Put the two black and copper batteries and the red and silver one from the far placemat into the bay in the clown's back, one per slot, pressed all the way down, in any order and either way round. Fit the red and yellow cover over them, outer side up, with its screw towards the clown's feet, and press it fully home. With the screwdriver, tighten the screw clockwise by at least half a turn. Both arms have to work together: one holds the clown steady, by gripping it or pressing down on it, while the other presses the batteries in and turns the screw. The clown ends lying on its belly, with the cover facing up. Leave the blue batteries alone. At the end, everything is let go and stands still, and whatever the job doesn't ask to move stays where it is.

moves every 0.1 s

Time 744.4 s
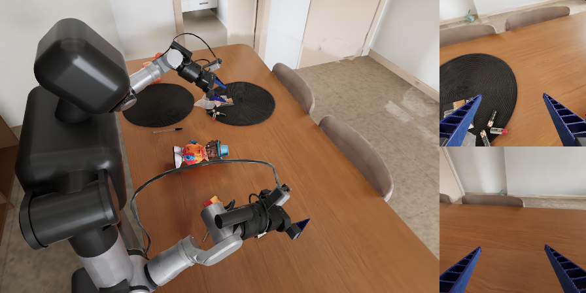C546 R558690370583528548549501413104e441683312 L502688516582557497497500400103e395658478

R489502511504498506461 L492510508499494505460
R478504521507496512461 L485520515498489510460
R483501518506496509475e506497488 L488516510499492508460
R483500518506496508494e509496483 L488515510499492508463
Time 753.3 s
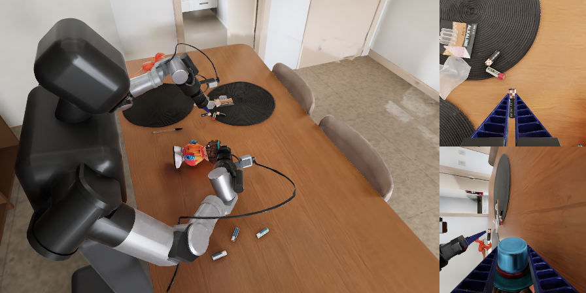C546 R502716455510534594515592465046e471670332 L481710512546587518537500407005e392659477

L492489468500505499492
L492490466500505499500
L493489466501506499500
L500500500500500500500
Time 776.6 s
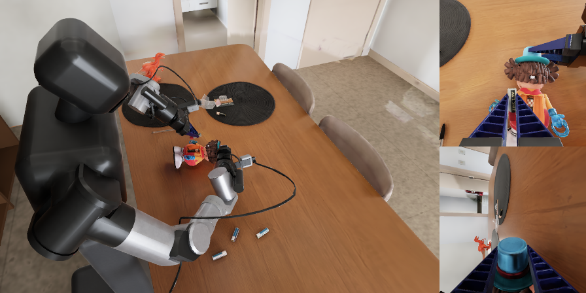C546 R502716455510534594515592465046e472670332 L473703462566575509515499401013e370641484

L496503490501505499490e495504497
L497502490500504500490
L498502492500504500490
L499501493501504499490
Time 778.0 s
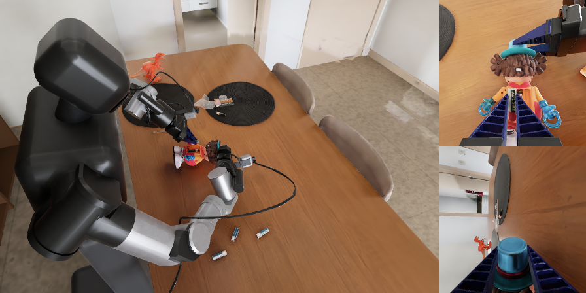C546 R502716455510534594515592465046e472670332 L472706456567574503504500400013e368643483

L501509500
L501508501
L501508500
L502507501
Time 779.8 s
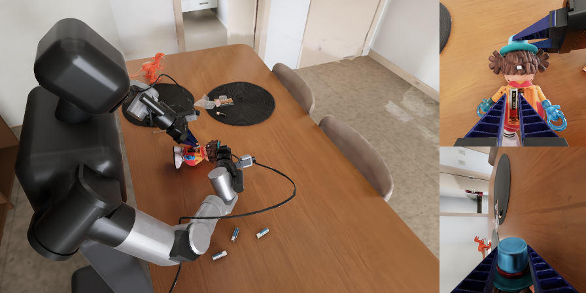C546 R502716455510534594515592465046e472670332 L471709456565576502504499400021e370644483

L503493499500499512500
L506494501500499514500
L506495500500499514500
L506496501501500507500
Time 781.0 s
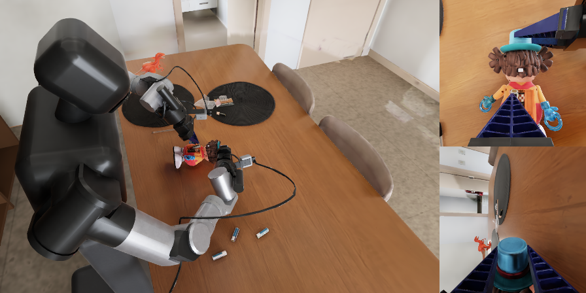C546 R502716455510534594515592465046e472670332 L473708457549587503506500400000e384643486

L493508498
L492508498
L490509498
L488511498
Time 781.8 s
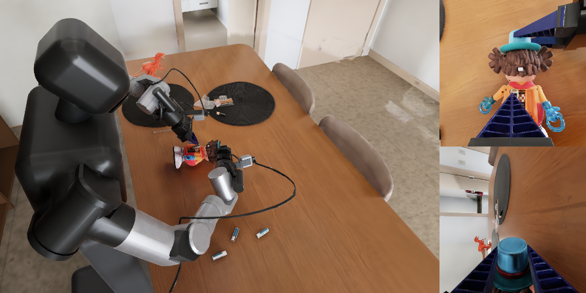C546 R502716455510534594515592465046e472670332 L473709457553585503504501400000e380643486

L486519498499499505500
L486518498499499505500
L486518498498499505500
L486518498498499505500
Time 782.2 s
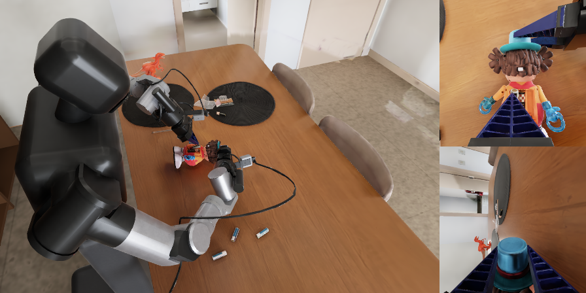C546 R502716455510534594515592465046e472670332 L473709457554584503504501400000e380643486

L486518498499499506500
L486518497499499506500
L486518497499499505500
L486518498498499505500
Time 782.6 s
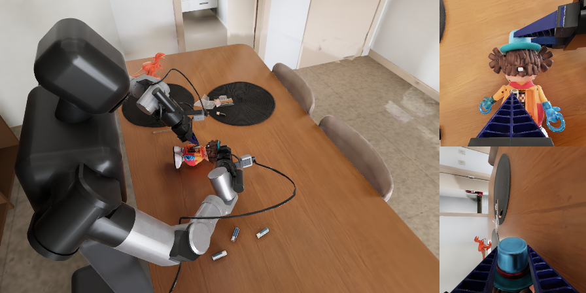C546 R502716455510534594515592465046e472670332 L473709457554584503504501400000e380644486

L486518498498499505500
L487518498498499506500
L495508498
L497505499
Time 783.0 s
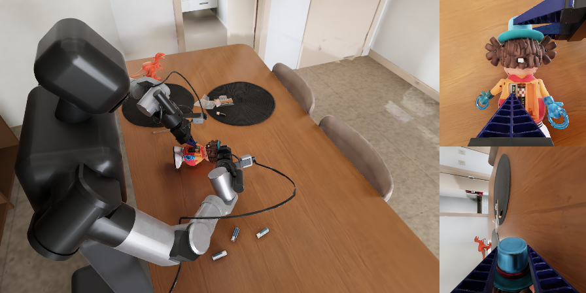C546 R502716455510534594515592465046e472670332 L470713456550587502505500400000e380643486

L497505499
L497505499
L496505499
L496505499
L497505499
L497505499
L496505499
L496505499
L497505499
L494488504501500501500
L492471510
L502471523503502500500
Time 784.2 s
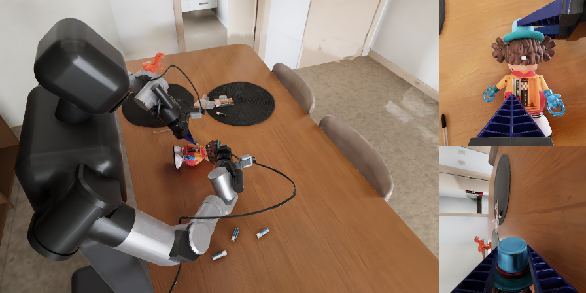C546 R502716455510534594515592465046e472670332 L468706459548588503504501400000e379638488

L510484531505503500500
L512491535505502500500
L512493535505501500500
L513494537505501501500
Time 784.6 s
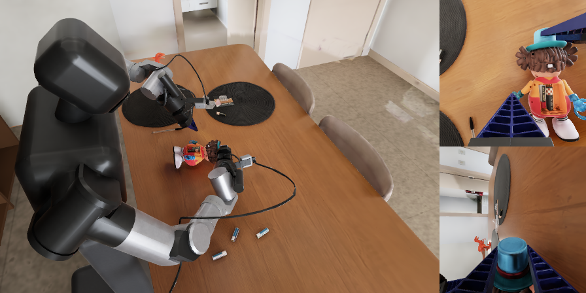C546 R502716455510534594515592465046e472670332 L472703475547588507500508400000e380631490

L513495534504502501500
L512501534505502500500
L511508534505502500500
L511511534504502501500
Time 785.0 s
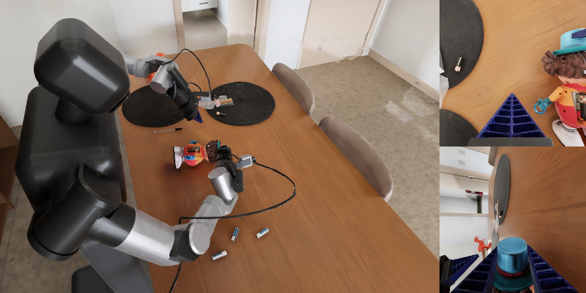C546 R502716455510534594515592465046e472670332 L476704487547588511496515401000e382630490

L512510533504501501500
L512510533504501500500
L511511533504502500500
L511511533504501501500
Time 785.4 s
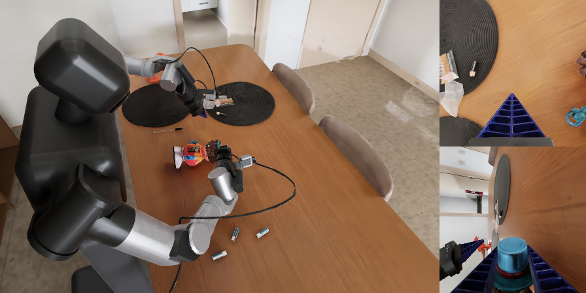C546 R502716455510534594515592465046e472670332 L481709502546587516493521403000e386634490

L512511533504501501500
L512510532504502500500
L510512533504502501500
L511513532504502501500
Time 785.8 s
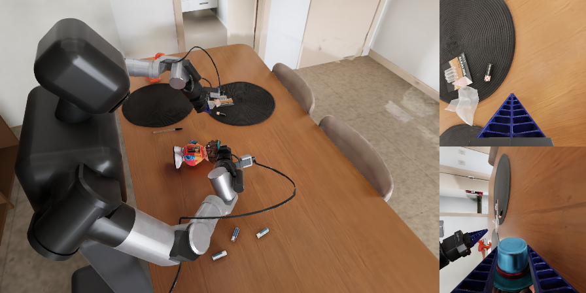C546 R502716455510534594515592465046e472670332 L484713514545587519489527404000e391637489

L511512529504501500500
L506508519
L505507515502500500500
L506507515502501500500
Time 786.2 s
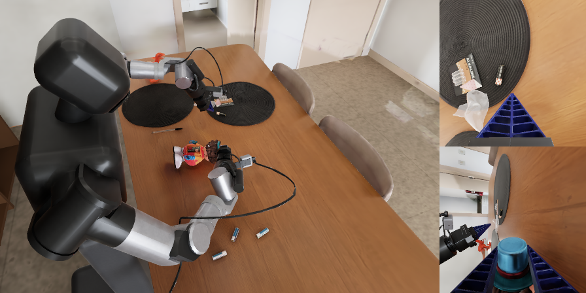C546 R502716455510534594515592465046e472670332 L487717523545586522488530406000e396640488

L505507514502501501500
L504506512
L504505508501501500500
L503504507
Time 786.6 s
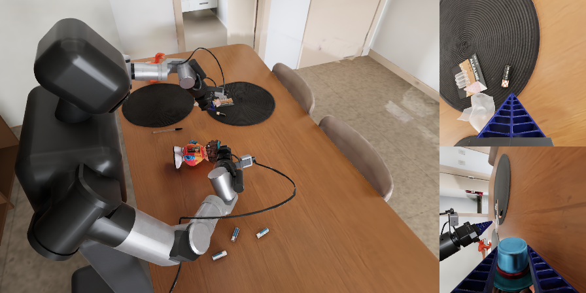C546 R502716455510534594515592465046e472670332 L488719527545586523486532406000e400641487

L503503506
L504503506501500500500
L503503506
L503503505501501500500
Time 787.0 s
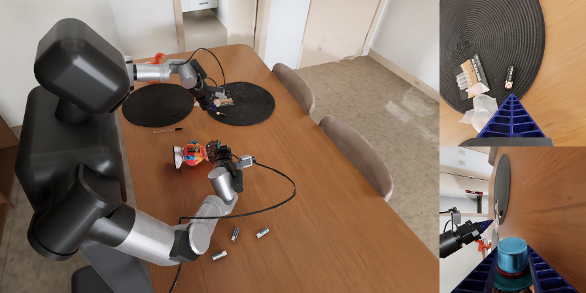C546 R502716455510534594515592465046e472670332 L489721530545586524486533407000e402642486

L502501503
hold
hold
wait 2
L513505499500499500522
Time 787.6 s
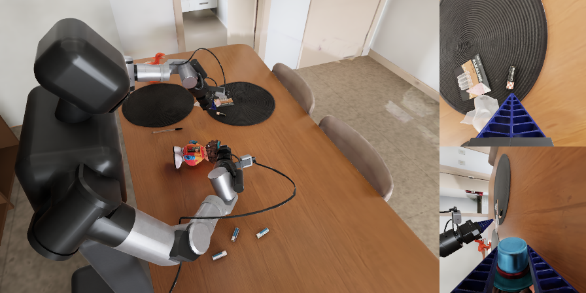C546 R502716455510534594515592465046e472670332 L490721530545586524486534407003e403643486

L522509499500499500522
L523509499500499499516
L516506503
L509504502
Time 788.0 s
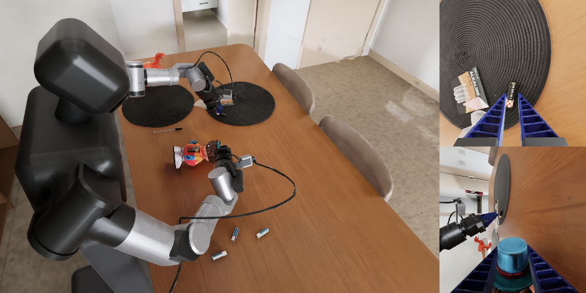C546 R502716455510534594515592465046e472670332 L498724530545586525487534407021e412645482

L505506503
L502508504
L501509502
L501507503
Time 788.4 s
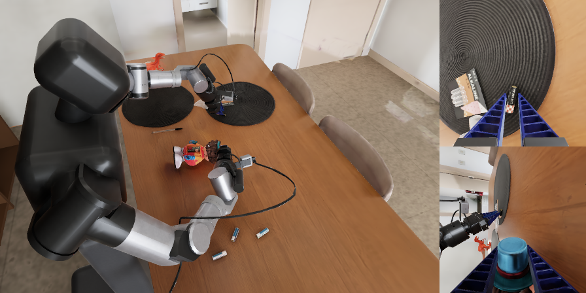C546 R502716455510534594515592465046e472670332 L499727531545586525487534407021e416646480

L501507503
L501507503
L501507503
L501504502
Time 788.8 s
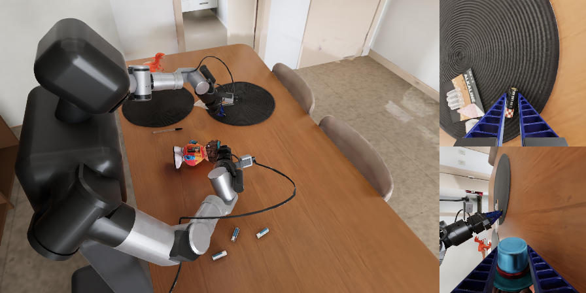C546 R502716455510534594515592465046e472670332 L499730532545586525487534407022e419647478

hold
hold
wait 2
L499500500500500500492
L499500500500500500492
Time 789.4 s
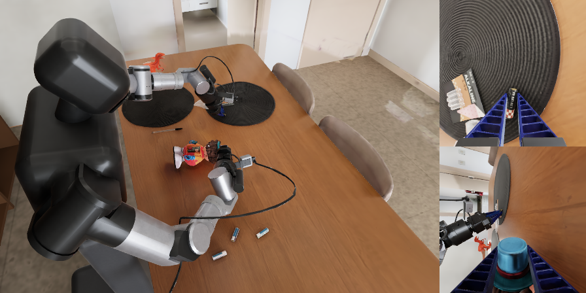C546 R502716455510534594515592465046e472670332 L500730532545586525487534407017e419647478

L499500500500500500488
L499500501500499500489
L500500501500500500490
L500500500500500500494
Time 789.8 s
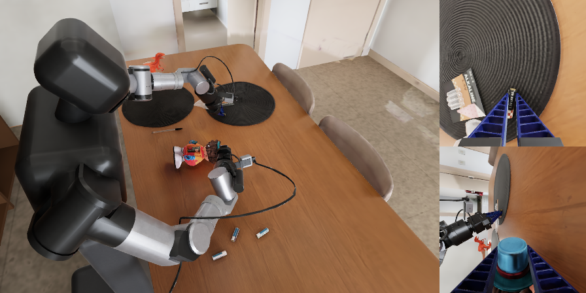C546 R502716455510534594515592465046e472670332 L499730532545586525487534407014e419647478

L500500500500500500494
L500491496500500500494
L499482493
L497469483
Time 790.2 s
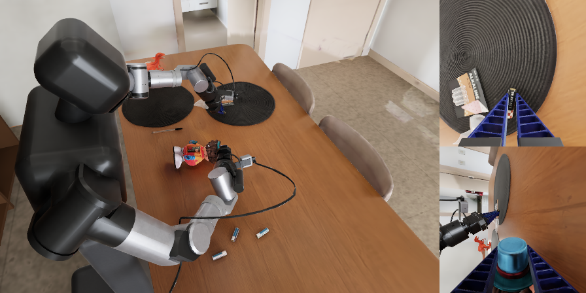C546 R502716455510534594515592465046e472670332 L499725531545586525489534406014e414645481

L494462472498500500490
L492471466497500498490
L491483466496498497490
L487491465496498499490
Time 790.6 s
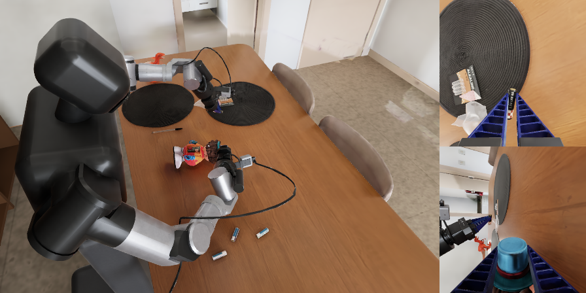C546 R502716455510534594515592465046e472670332 L495715518546586523493529405014e403642486

L493491477498499499490
L493491477497499498490
L490489473496497498490
L489488468496498498490
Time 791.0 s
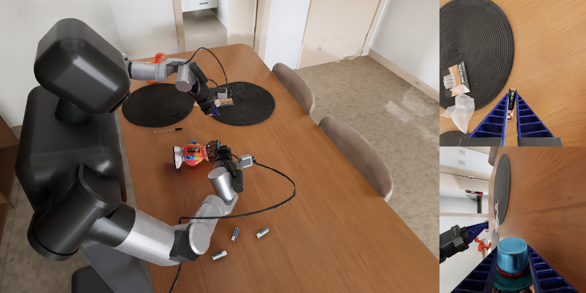C546 R502716455510534594515592465046e472670332 L492711507547586520497524403014e396640488

L493492477497499499490
L492492478497498499490
L490489473496497498490
L489487467496498497490
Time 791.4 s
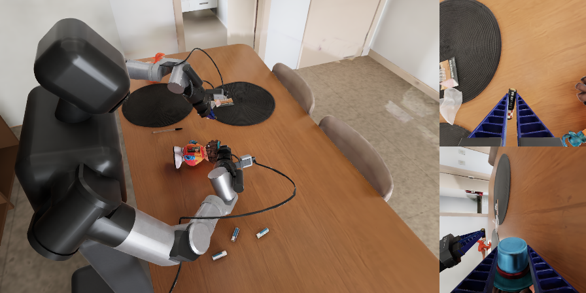C546 R502716455510534594515592465046e472670332 L488707496549586517502519402014e392638489

L493492478498499498490
L492492478497499499490
L489489473496497499490
L489487467496497498490
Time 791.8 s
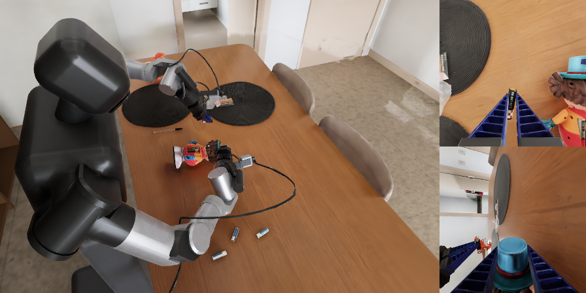C546 R502716455510534594515592465046e472670332 L484703486550585515506514401014e388638489

L493492478497499498490e494504498
L492495477497499498490e493507497
L489496471496497498490
L488496463495497498490
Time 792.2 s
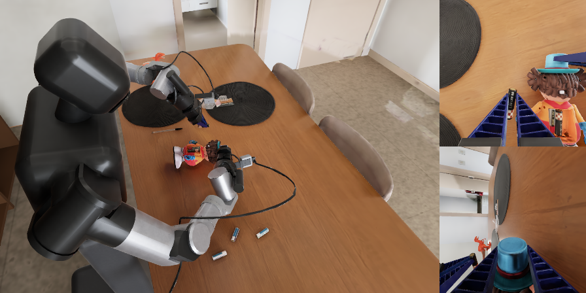C546 R502716455510534594515592465046e472670332 L481700475552584513510509401014e385640488

L493497478497498499490
L493501477497499498490
L490504472496497498490
L488507465495498498490
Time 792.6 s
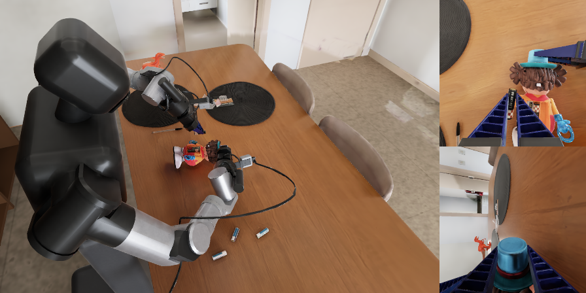C546 R502716455510534594515592465046e472670332 L478701464554583511514504401014e384643486

L492505476497499499490
L492505480497499500490
L494504482497498499490
L493504481497499499490
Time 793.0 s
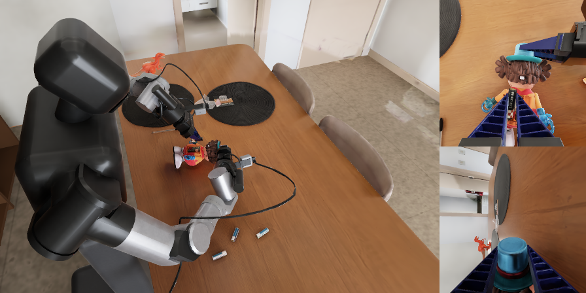C546 R502716455510534594515592465046e472670332 L475702456555583509517499401014e383647484

L494503485
L496503488499499499490
L497503490
L496503491498499500490
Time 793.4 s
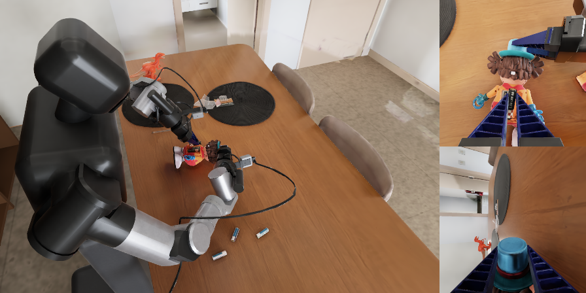C546 R502716455510534594515592465046e472670332 L473703452556582508518498402014e383650483

L497502492
L497502492
L497502492499500500490
L499501494
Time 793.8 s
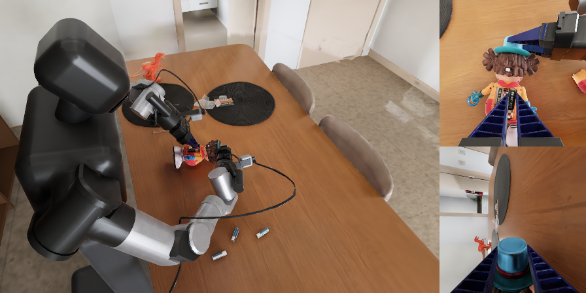C546 R502716455510534594515592465046e472670332 L472704449556582508519497402014e383652482

L499501497
hold
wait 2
L500505500499499499490
L501509500499498499490
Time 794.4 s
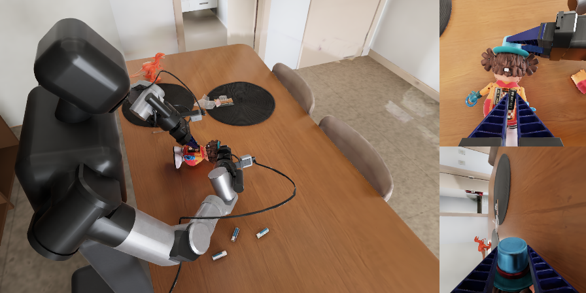C546 R502716455510534594515592465046e472670332 L473705449557582508519496402014e382653481

L500512500
L500510499500498500490
L500509500
L499509500500498500490
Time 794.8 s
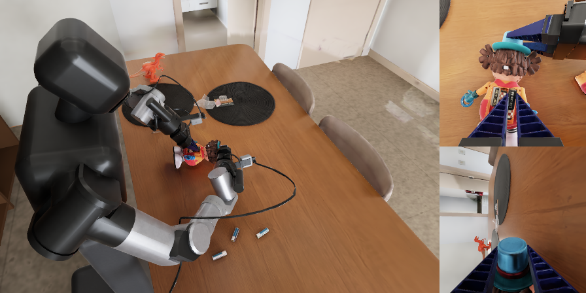C546 R502716455510534594515592465046e472670332 L473709449557582509522496402014e382655480

L500508501
L500507499
L500504500
hold
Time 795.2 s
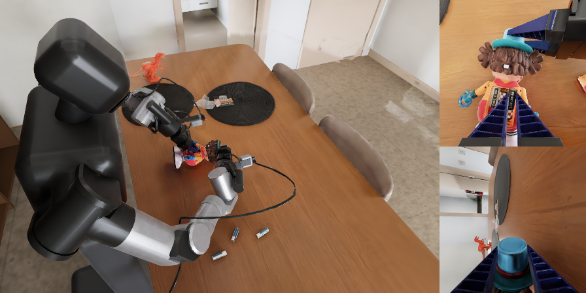C546 R502716455510534594515592465046e472670332 L473711449557582510523496403014e381656479

hold
hold
hold
L500500501500499500514
L500500500500500500507
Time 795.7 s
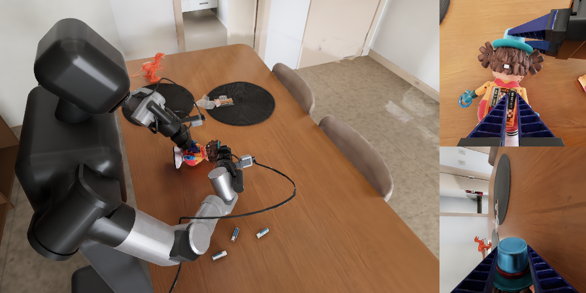C546 R502716455510534594515592465046e472670332 L473711449557581510523496403020e381656479

hold
hold
hold
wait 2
L500495501
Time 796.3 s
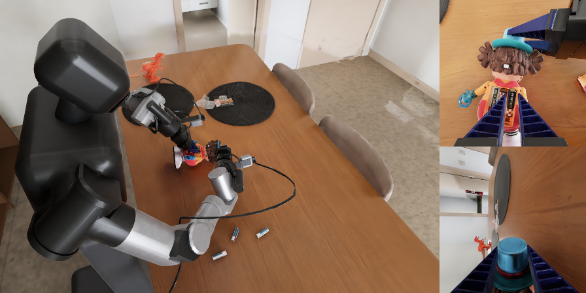C546 R502716455510534594515592465046e472670332 L472711449557582510523496403021e381656479

L500489501
L503488500501505503500
L504492499502510506500
L506494502503512506500
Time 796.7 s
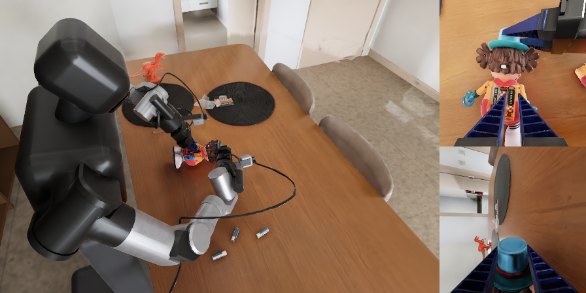C546 R502716455510534594515592465046e472670332 L472708448552586505513498401021e385653482

L506495502503512506500
L505496502502506503500
L503497502
hold
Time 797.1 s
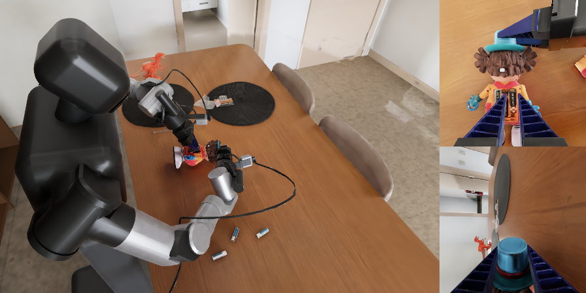C546 R502716455510534594515592465046e472670332 L473707449548588503505501400021e389650483

hold
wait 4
L501502500499500500479
L501503500499500500479
L497507501500500500491
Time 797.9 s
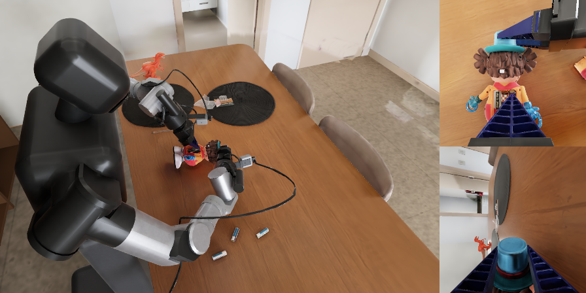C546 R502716455510534594515592465046e472670332 L474708449549587503506500400000e389650483

L493510500
L493509499
L492508499
L489510499
